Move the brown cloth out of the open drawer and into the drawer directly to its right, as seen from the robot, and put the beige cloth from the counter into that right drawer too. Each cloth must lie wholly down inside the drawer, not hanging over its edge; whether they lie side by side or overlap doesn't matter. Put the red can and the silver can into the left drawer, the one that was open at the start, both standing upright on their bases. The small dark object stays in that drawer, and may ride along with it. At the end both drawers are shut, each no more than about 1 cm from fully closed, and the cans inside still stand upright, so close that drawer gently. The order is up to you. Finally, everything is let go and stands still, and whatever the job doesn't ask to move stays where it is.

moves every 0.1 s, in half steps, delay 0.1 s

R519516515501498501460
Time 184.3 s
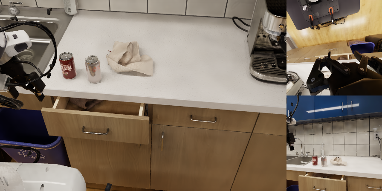C544 R415669417519598506405517528087e431567303

R538532533503496503460
R557546548506494503460
R573554558506492503460
R579556561504492504468
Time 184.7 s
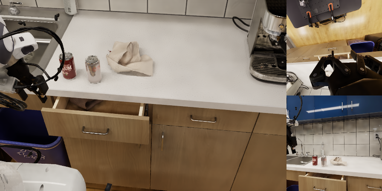C544 R419673421518598509405515527061e431566305

R579556561504492504477
R577554562506490503487
R575554562506490503500
R575554562506490503500
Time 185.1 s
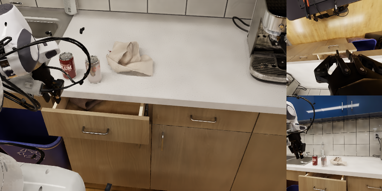C544 R429681429514598512404511525033e432564315

R575556562506490503500
R575556562506490503500
R576556563506490503500
R575554565506490503500
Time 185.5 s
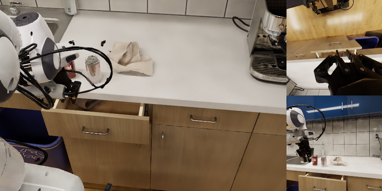C544 R439689437511598516403508521034e434563327

R576552569506490503500
R576552572506490503500
R575554575506490503500
R577556573506490503500
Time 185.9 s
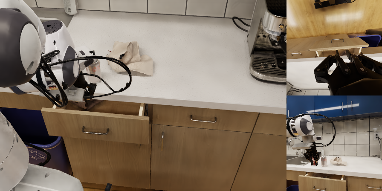C544 R448697444508598520402504518034e438563339

R575558575506490503500
R574560573506490503500
R571562573506490503500
R563570570504492504500
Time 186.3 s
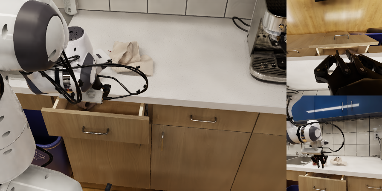C544 R458705452506597523401502514034e444566353

R555580567504494504500
R546584563504496504500
R534564550
R526560544
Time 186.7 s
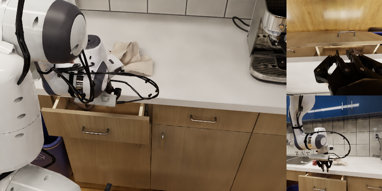C544 R465717459503597524401500511034e450572367

R519552539
R515548535
R517544531
R514540528
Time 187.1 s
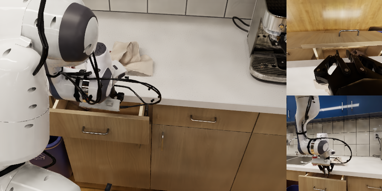C544 R465723462502597525401499512034e453577374

R514532525
R513522523
R512518522
R513516521
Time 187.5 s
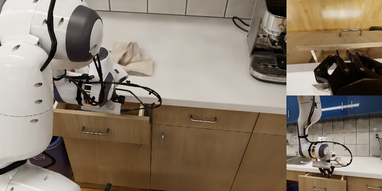C544 R466728464501597525401498512034e454580378

R513516521
R512518519
R513516518
R512510516
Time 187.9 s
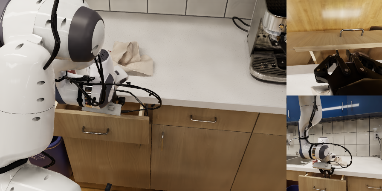C544 R466731465501597525401498512034e455582380

R513506515
R513502515
R512498513
R512498513
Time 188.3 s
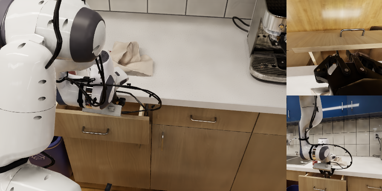C544 R466732465501597525401498512034e455583381

R512498513
R509500510
R507500507
R503502503
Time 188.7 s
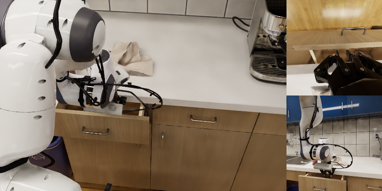C544 R467732466502597525401499511034e455583382

hold
hold
hold
hold
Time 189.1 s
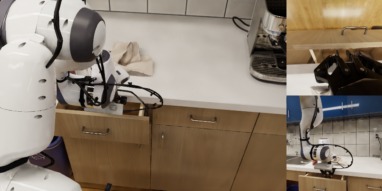C544 R467732466502597525401500511034e455583382

hold
R497498470497500500500
R493498439493500501500
R493498436492500500500
R490494415490500501500
R487496390486500502500
R485498379484500501500
